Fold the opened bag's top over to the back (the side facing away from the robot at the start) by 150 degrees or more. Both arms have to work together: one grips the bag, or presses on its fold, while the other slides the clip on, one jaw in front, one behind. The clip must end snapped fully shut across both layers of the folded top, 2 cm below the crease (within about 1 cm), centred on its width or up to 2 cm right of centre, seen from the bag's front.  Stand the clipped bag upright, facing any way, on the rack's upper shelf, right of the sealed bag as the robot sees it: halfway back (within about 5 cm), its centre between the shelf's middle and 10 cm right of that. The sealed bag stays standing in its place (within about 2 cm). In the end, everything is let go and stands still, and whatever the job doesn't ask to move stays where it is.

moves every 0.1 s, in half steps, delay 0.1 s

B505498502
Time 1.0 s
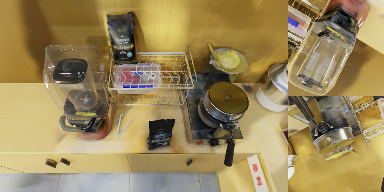C557 R570623234501561579412463529089e608653145 L446627234502564577415541468089e408655144

B509497504
B514496505
B517494505
B519494506
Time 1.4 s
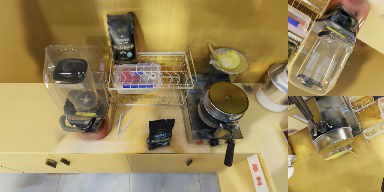C557 R570623236501561579411463529089e608653147 L446627236502564577415541468089e408655145

B519494506
B519494506
B519494506
B519494506
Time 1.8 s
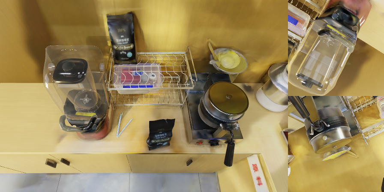C557 R571623242500561579411463528089e610653153 L447627240501564577415541467089e410655149

B519494506
B519494506
B519494506
B518494506
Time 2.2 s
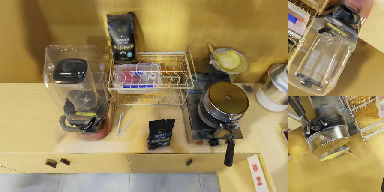C557 R571623248499561579411463527089e611653160 L447627244500564577416541465089e411655153

B518493506
B518493506
B519493506
B519494505
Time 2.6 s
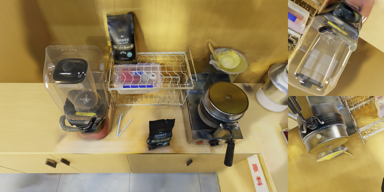C557 R571623254498561579410463525089e613653166 L448627249499564577416541464089e413655157

B519494506
B519494506
B519494506
B519494506
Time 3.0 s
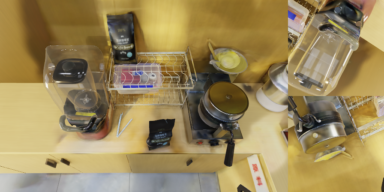C557 R571623259497561579410463524089e614653172 L448627252498564577416541463089e414655160

B519494506
B518494506
B518494506
B518493506
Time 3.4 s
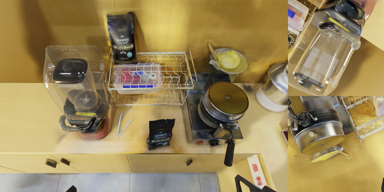C557 R572623265496561579410463523089e615653178 L448627256497564577417541462089e416655163

B519493506
B519493506
B519494506
B519494506
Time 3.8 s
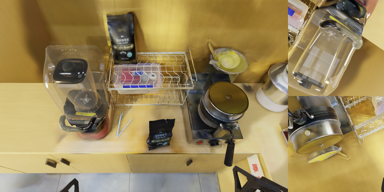C557 R572623271495561579410463522089e616653185 L448627261496564577417541461089e417655168

B519494506
B519494505
B519494506
B519494506
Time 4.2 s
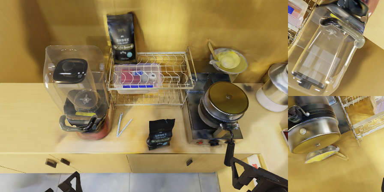C557 R572623277494561579409463521089e617653191 L448627265495564577418541460089e418655171

B518494506
B518493506
B518493506
B519493506
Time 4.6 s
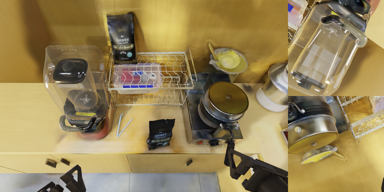C557 R572623281493561579409463520089e618653197 L448627268494564577418541459089e419655175

B519494506
B519494506
B519494506
B519494506
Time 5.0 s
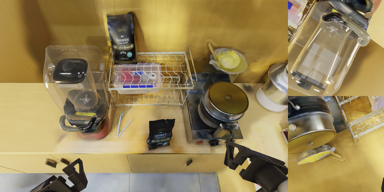C557 R571623287492561579409463519089e619653203 L448627272493564576419541458089e421655178

B519494506
B518493505
B518493505
B518493506
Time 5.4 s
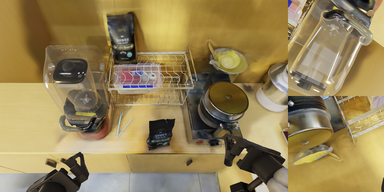C557 R571623293491561579409463518089e620653209 L448627277492564576419541457089e422655182

B518494506
B519494506
B519494506
B519494506
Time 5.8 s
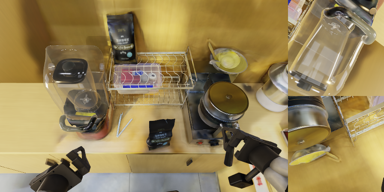C557 R571623299490561579408463516089e621653216 L448627281491564576420541456089e423655186

B519494506
B519494506
B519493506
B518493506
